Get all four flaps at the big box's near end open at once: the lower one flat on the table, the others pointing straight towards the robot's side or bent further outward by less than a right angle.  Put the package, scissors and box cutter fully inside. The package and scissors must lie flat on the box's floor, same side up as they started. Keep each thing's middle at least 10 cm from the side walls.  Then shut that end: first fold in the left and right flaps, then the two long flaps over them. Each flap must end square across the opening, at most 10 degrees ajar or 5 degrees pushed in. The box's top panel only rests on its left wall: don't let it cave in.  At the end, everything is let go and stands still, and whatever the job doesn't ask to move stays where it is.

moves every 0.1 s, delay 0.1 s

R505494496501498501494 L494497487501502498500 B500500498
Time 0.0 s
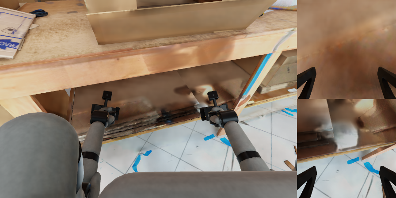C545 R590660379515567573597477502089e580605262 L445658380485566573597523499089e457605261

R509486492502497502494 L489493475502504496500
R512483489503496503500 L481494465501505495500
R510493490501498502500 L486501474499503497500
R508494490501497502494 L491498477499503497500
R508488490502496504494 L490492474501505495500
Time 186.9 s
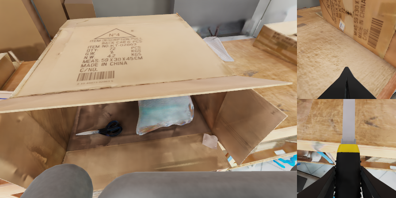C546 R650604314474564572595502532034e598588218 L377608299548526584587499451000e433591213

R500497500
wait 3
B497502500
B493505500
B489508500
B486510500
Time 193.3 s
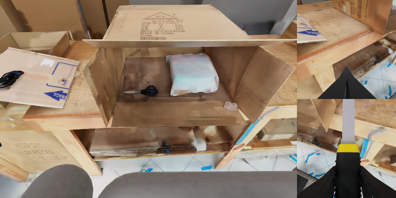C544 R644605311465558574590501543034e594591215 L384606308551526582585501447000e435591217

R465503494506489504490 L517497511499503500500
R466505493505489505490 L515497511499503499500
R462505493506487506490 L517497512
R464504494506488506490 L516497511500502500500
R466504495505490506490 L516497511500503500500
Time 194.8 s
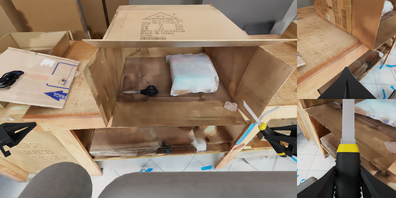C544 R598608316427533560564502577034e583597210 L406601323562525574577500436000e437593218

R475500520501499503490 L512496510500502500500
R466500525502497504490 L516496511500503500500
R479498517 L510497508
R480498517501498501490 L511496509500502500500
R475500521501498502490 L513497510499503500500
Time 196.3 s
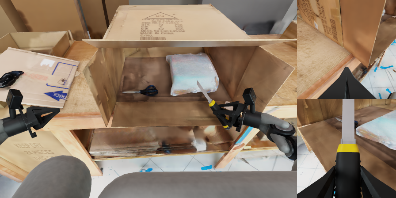C544 R564609345423525558561504579034e587602226 L423597336569525568570500429000e435594224

R483495519500504499490e509497513 L510496508500502501500
R479497524498507498490 L513496510500502501500
R470495528498507498490 L517495513500503501500
R482493520500505498490 L511495509
R483493520500505498490 L505497504
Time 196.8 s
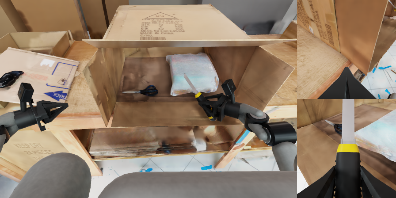C544 R554609355429529565568503573034e588602235 L429596340572525565567500426000e434594226

R480496525498508498490
R472494529498508499490e499498531
R485493521499506498490e502496523
R485495521499506498490
R479498525498508498490
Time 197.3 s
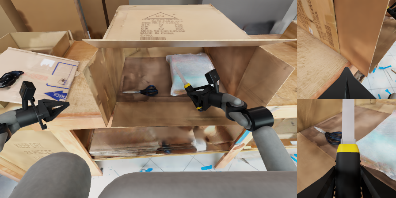C544 R545607368440534573578501563034e587603248 L430596340571526565567501426000e434594227

R472497528497508499490
R484492521499505499490
R485494522498507498490e491495527
R481502526496510496490e484495532
R477501524496508497490
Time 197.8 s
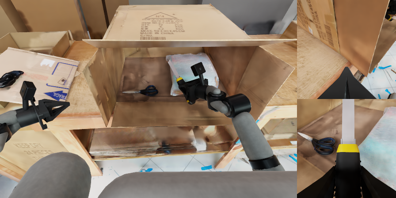C544 R537608378451539578585502553034e581603259 L430596341572526565567501426000e433594227

R482497527495510497490
R483502530493513496490
R484500521495508498490
R485501519494508498490
R489507524491512495490
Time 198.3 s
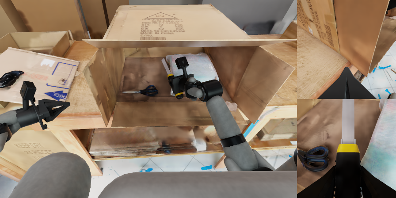C544 R530612391469551580593501536034e567600275 L430596340571526565567501426000e433594227

R488504518494508497490
R484497516496506499490
R490506516493508498490
R489508517492509498490
R492502510495505500490e473490511
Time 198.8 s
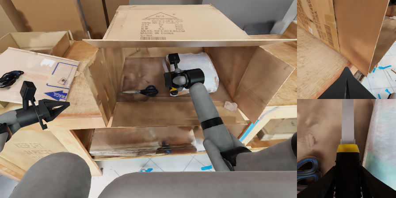C544 R526615401484561577598500520034e555595285 L430596341572526565567501426000e433594227

R494504506495504499490e475492507
R494507506495504500490
R492507507495504500490
R494505506496504500490
R497502506497504499490
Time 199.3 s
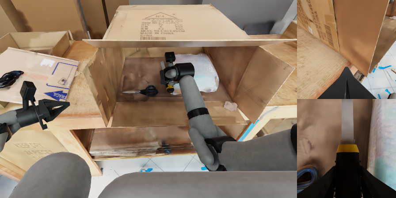C544 R525619404489568573599501514034e545590290 L430596340572526565567501426000e433594227

R496495508499503499490e481488507
R496494509499503499490e480487507
R492497507498502501490
R492499503
R498495502
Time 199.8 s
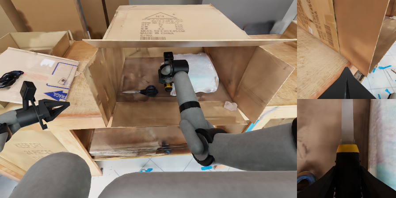C544 R523621407494571570600501508034e539586293 L430596340572526565567501426000e433594227

R499495502
R499495502
R499495502
R499495501
R499497501
R499497501
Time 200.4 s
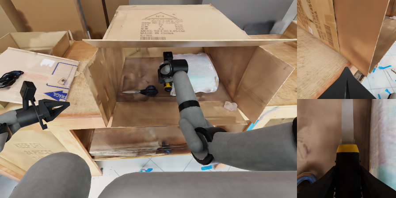C544 R523620407494571570600501508034e539585294 L430596340572526565567501426000e433594227

R499497500
R500498500
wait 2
R500508505497502499490
R500516509495503499490
R497510508496502500490
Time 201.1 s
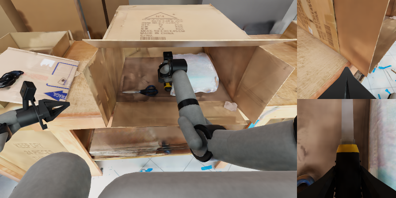C544 R524624409496573568600500506034e538582296 L430596340572526565567501426000e433594227

R497505508497502500490
R500509508497502500490
R500509507497501500490
R500504504
R501502504
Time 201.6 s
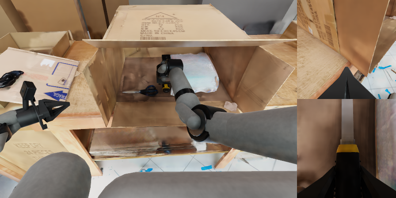C544 R523628412498577564600500504034e537572302 L430596340572526565567501426000e433594227

R501503503499501500490
R501505503
R501503503
R500503502
R500504502499500500490
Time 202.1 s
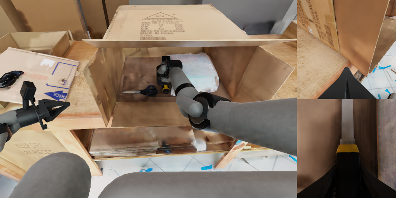C544 R523630413498577563600500503034e537567305 L430596340572526565567501426000e433594227

R500503501e499494504
R500503501500500500504e499497502
R500503499
R499502499500500501514
R499502499499500501514e501499501
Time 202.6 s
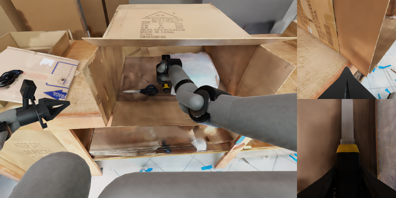C544 R524629414499577564600499502035e537564306 L430595341572526565567500426000e433594227

R499503498499500501511
R501503499
R502504499e501499501
R501503499
R501502499
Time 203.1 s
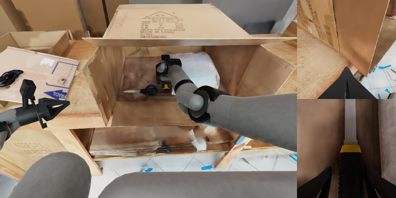C544 R523630413499578563600500502046e536564306 L430595341572526565567500426000e433594227

hold
hold
hold
R500488498501500500500
R501475496503500500500
R499469490506498502500
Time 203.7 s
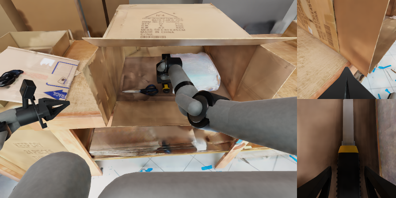C544 R524623414500576566600498502046e537571302 L430595341572526565567501426000e433594227

R498472484506496502500
R500479478508492502500
R501483475510489502500
R504490473511487502500
R505493473511487502500
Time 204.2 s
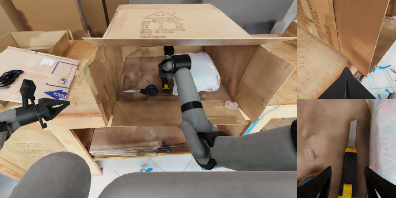C544 R524610406489564576599499515046e542589290 L430595341572526565567501426000e433594227

R503493475511486503500
R502491476512486504500
R502490476512486504500
R500490475511485505500
R501491475511485505500
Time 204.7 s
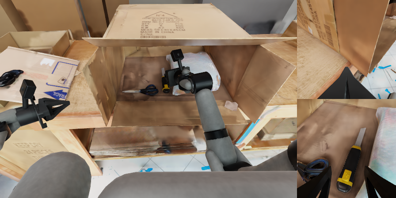C544 R526605394467546582593499538046e558601275 L430595341572526565567501426000e433594227

R504490475511486506500
R511493474509488506500
R511494472508487506500
R515495471507488506493
R519498470506490505493
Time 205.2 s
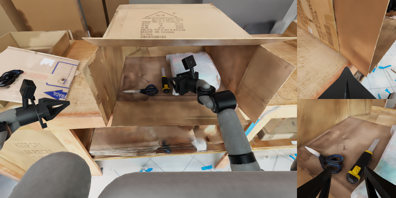C544 R529600381443528578581500559045e570606260 L430595341572526565567501426000e433594227

R513500479504494504495
R514502480502495503491e515499479
R519501477502494503491e518498477
R528501474503495502495
R524505472501495503490
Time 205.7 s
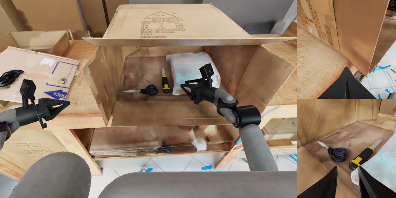C544 R540601368433519572573500568030e578607246 L430595341572526565567501426000e433594227

R523504472501494503490
R524503473502494503495
R514501483501496502500e510495484
R514502483501497502491e510494484
R519500478502495503491
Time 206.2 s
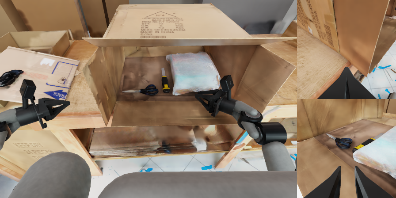C544 R550602357426515566567501574016e582606234 L430595341572526565567501426000e433594227

R528504474501495503495
R514505483500497503500
R517504484500498502500
R522500479502496503500e506494485
R531503476501497502500e507492483
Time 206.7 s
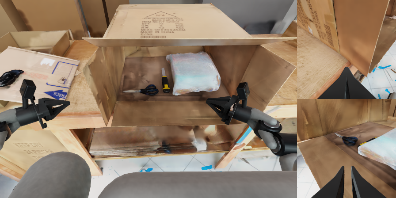C544 R561602346421511561561501579010e584604227 L430595341572526565567501426000e433594227

R517505485
R518501487500499501490
R525498483502498502490
R534499480
R519502487
